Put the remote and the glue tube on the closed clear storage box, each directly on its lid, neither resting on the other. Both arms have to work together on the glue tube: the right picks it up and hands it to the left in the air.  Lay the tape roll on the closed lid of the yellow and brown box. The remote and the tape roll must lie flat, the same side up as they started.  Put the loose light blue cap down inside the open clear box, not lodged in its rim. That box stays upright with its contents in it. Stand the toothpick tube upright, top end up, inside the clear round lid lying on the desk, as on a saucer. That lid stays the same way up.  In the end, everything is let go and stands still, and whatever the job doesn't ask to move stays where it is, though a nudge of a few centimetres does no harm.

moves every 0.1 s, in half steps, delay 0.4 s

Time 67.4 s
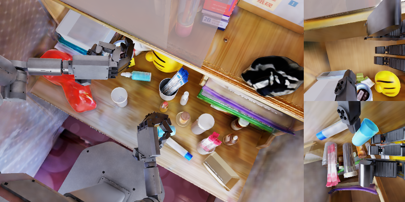C575 R512753286570568524488544411034e501714157 L461699350499535594596475510070e407616301

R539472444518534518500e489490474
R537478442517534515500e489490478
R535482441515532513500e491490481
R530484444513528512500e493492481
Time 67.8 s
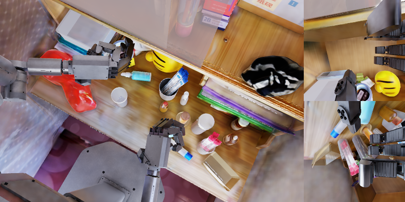C575 R521745277567573516459553426032e498712152 L461699350499535594596475510070e407616301

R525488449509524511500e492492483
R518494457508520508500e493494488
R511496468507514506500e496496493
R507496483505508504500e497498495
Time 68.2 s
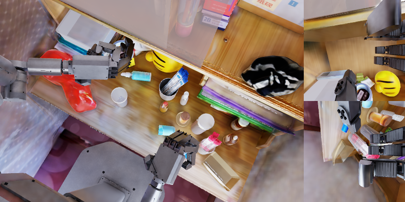C575 R529740264562578509437556446032e496710147 L461699350499535594596475510070e407616301

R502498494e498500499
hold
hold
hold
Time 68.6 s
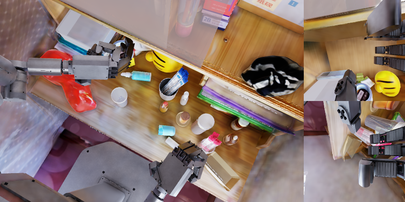C575 R533739256558581505427555458032e495709144 L461699350499535594596475510070e407616301

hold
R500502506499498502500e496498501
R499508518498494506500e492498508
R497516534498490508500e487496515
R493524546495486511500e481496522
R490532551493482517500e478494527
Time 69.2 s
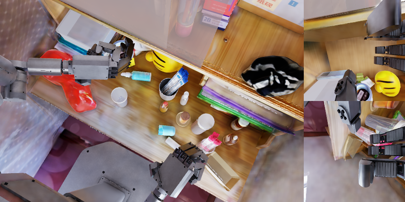C575 R533739256557582506426554459032e494709144 L461699350499535594596475510070e407616301

R485540552494480521500e475492530
R483546545492482523500e474490532
R479546538489482526500e474488532
R475546528488482528500e477488531
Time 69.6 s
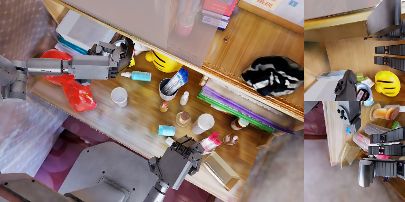C575 R530745265547588509427545449032e490707148 L461699350499535594596475510070e407616301

R474544520489486526500e479488529
R476538512490488522500e482488526
R479526507493490519500e486490519
R487514503495494511500e493494510
